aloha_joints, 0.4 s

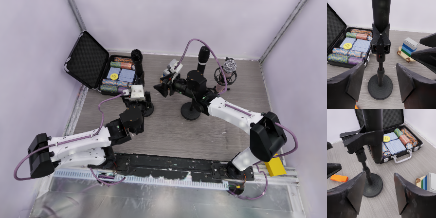R joints 43 92 63 21 -18 -2, 326 80 251, 46 88 -12, 89 -46 -2, 52. L joints -61 52 31 21 -67 0, 259 164 257, 99 11 -1, 11 -99 2, 59. Camera -165 33 912, 47 2 -88, 7 -100 1
[-1.058, 0.913, 0.550, 0.370, -1.168, -0.008, 0.68, 0.750, 1.602, 1.107, 0.368, -0.323, -0.029, 0.60]

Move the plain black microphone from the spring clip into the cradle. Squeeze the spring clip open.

[-1.058, 0.913, 0.550, 0.370, -1.168, -0.008, 0.70, 0.725, 1.698, 1.322, 0.345, -0.488, -0.034, 0.60]
